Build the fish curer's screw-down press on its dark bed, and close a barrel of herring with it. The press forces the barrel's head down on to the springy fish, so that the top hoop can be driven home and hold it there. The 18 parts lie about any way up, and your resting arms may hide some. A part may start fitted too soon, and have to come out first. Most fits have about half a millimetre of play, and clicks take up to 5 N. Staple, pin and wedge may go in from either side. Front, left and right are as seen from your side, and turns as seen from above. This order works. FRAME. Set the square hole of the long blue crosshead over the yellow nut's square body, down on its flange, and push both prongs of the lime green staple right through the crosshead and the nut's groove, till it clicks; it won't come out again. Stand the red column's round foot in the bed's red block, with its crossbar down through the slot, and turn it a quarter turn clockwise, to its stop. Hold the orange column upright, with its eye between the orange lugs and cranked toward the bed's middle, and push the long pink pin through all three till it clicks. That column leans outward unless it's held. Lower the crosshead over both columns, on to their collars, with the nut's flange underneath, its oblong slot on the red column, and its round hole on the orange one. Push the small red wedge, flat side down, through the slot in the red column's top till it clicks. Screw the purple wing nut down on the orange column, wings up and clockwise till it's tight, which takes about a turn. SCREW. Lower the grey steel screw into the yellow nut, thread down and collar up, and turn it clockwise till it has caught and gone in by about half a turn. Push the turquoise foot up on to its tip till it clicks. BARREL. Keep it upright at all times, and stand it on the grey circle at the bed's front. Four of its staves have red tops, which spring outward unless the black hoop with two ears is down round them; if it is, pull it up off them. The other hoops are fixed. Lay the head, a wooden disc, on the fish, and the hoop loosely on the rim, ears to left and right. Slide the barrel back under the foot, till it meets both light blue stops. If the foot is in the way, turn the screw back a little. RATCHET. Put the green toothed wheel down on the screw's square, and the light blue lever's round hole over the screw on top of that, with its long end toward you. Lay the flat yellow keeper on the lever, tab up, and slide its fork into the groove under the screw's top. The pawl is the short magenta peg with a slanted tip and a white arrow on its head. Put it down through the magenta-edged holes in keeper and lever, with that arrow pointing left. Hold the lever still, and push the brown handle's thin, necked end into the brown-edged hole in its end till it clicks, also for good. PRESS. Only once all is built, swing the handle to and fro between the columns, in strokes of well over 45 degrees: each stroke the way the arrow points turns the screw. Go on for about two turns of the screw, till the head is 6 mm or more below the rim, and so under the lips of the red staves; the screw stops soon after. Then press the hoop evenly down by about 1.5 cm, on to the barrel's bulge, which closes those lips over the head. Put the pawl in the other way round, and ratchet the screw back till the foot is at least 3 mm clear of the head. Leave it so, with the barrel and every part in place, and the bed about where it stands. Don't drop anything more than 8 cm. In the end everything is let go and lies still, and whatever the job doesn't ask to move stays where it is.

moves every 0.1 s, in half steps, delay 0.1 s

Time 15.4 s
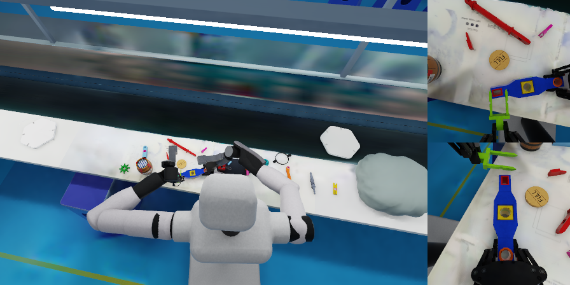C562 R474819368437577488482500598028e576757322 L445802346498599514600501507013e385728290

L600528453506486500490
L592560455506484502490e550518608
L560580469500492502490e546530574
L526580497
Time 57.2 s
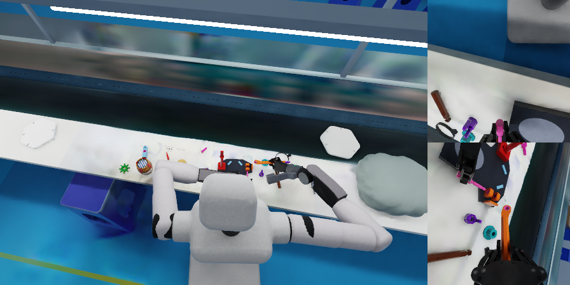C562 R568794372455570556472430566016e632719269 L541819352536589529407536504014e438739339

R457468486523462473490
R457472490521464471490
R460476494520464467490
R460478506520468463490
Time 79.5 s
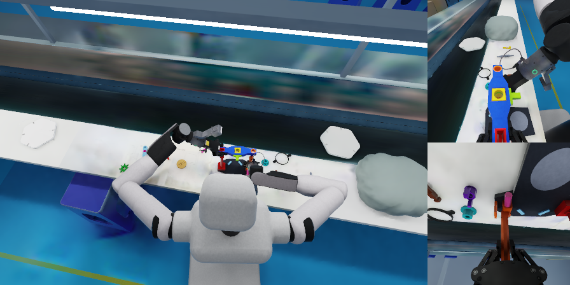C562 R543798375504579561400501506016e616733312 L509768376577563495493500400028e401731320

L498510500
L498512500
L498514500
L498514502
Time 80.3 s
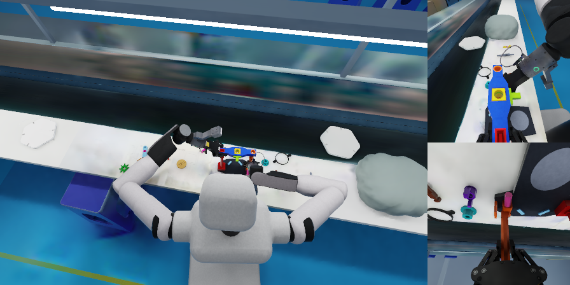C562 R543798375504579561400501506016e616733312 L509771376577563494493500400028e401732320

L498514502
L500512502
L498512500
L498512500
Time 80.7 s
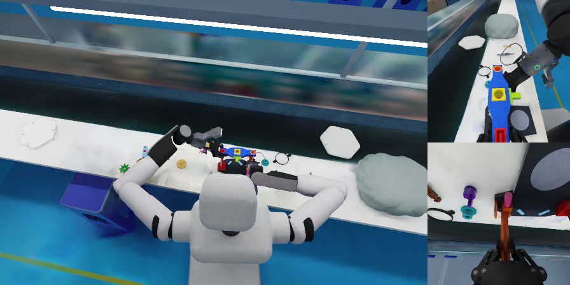C562 R543798375504579561400501506016e616733312 L509772376577563494493500400028e401733320

L498514500
L498514502
L498510500
L498510500
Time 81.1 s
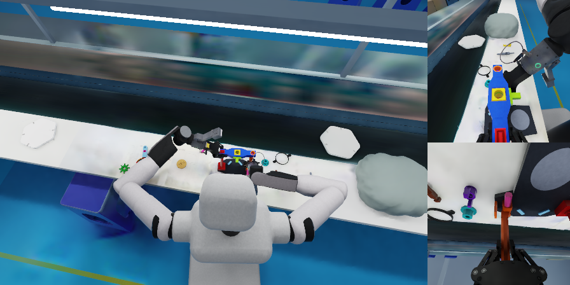C562 R543798375504579561400501506016e616733312 L509774376577563494493500400028e402733320

L498512500
L498514500
L498514502
L498512502
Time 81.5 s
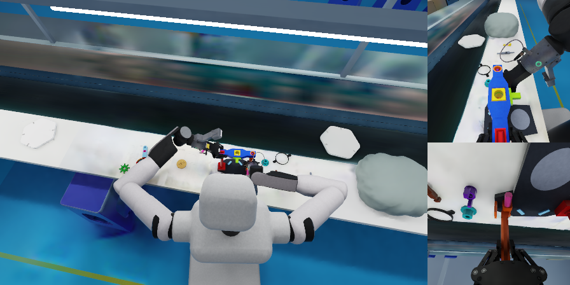C562 R543798375504579561400501506016e616733312 L509775376577563495493500400028e402733320

L498512500
L498512500
L498514500
L498514500
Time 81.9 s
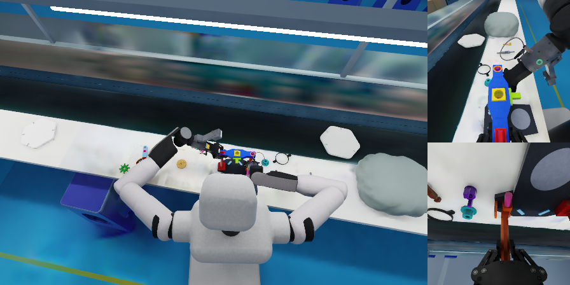C562 R543798375504579561400501506016e616733312 L509777376577563495493500400028e402734320

L498510500
L498510500
L498512500
L498514500
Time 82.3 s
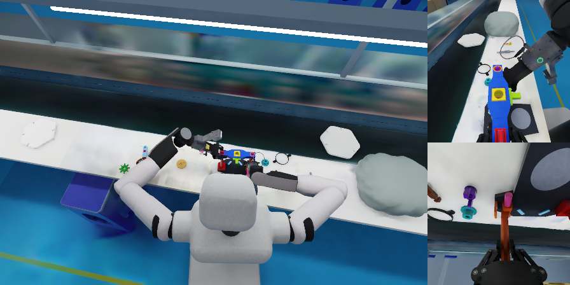C562 R543798375504579561400501506016e616733312 L509778376577563495493500400028e402734319

L500514500
L500512500
L498512500
L498512500
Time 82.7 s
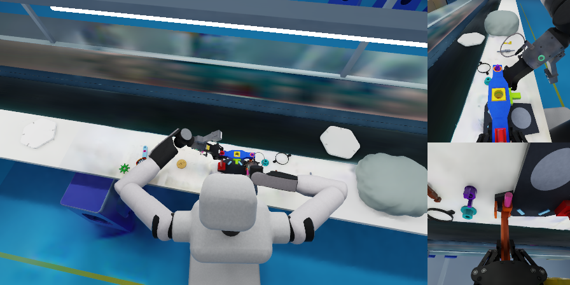C562 R543798375504579561400501506016e616733312 L509779376577563495493500400028e402735319

L498514500
L498512500
L498514500
L500514500
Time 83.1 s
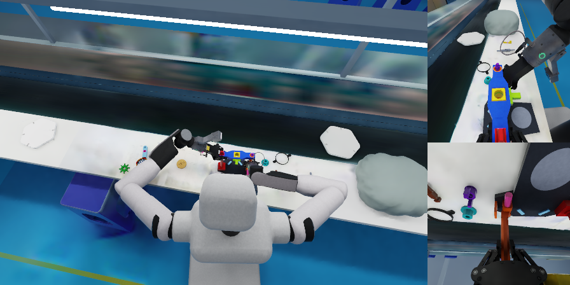C562 R543798375504579561400501506016e616733312 L509781376577563495493500400028e402735319

L500512500
L498508500
L498506500
L498506500
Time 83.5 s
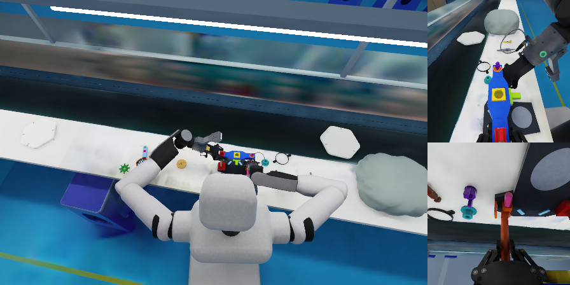C562 R543798375504579561400501506016e616733312 L509782376577563495493500400028e402736319

L498504500
L498504500
L498504500
L498504500
L498504500
L500500500
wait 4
L498498500
R498500500500500500514 L498498500500500500519
R498500500500500500513 L498498500500500500519
R500500500500500500511 L498498500500500500517
L500498498
hold
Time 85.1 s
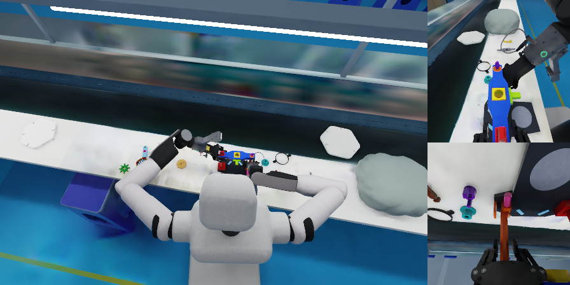C562 R543798375504579561400500505027e616733312 L509782376577563495493499400046e402735319

hold
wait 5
R500502492498502498500 L500492500
R499502482 L500484500
R492500452501488512500 L498458502
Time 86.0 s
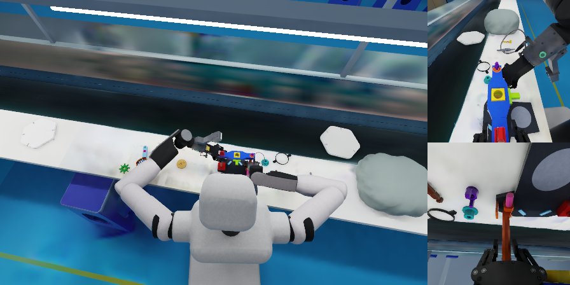C562 R543798374506580560400502507027e618732310 L509781376577563494494499400046e402734319

R488502425501478524500 L496436502502502500500
R513516439490470505532 L452442510512508507482
R524522469483462481532 L409462515521516515482
R528516499485460473522 L379480520525516521488
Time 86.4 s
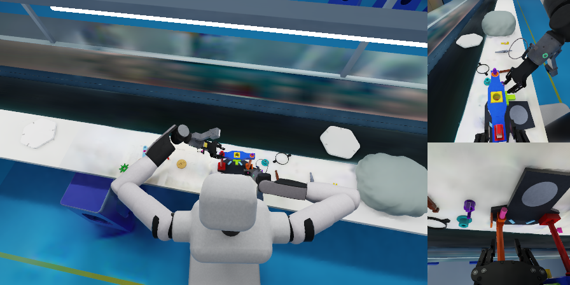C562 R543800363490583555401498484053e623728303 L500771377574567494487505401030e398729318

R526514507485462473506 L373488521527518523500
R526514509485462475500 L371494521527518525500
R524514507485458477500 L371496523525518525500
R526514507485458477500 L371506523525522527500
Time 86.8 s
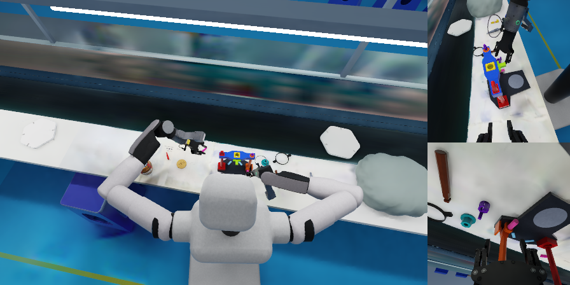C562 R548804363491591542411512455058e624724305 L475769380561579498471520407029e391721312

R524514507485458477500 L371516523526524529500
R522514507483456481500 L379528522526526529500
R522516507481456483500 L385534522524528531500
R526516507483458483500 L395546519520528531500
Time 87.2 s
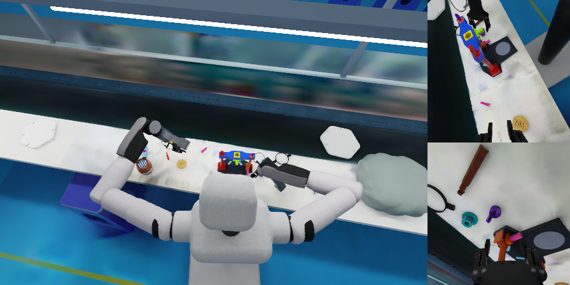C562 R552807363493595529430516431058e623721309 L453773384545589503451528418029e388717308

R524516505483456485500 L403554519520530531500
R524516503481454487500e480432549 L417568518518530531500
R528514505479454487500e471416558 L427578516516530531500e502494506
R533508514483456485500 L441590513512532533500e507500516
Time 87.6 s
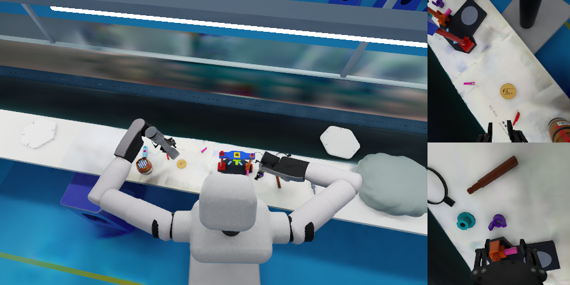C562 R556811363494599513457510410058e620714315 L434785388525596509428525435029e388717308

R529508515485460489500 L447594513510534536500
R520508507490468493500 L465594512508532530500
R518506505492474492500e466452532 L470594508505528526500
R510504503492482494500e469460528 L476576503503522522500
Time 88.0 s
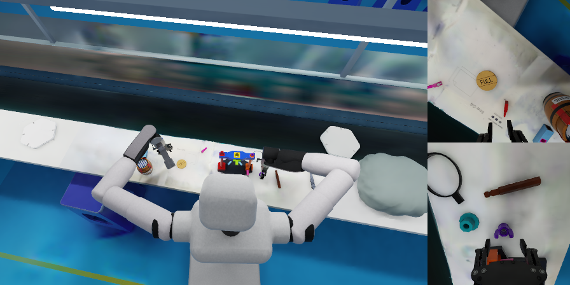C562 R560813364498600502483502401058e614703323 L424803392505599515411511455029e390719311

R512500507496488494500 L482562501501518518500
R506500506 L488540503501512512500
L492528500500508506500
L496514500
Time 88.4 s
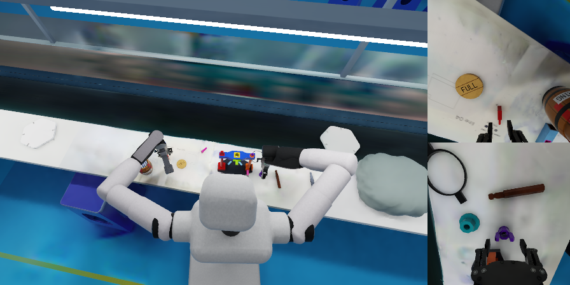C562 R562813364500600499490499400058e610698326 L421814393495598517406501466029e392722313

L498508496
hold
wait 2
L500508500
L500514502
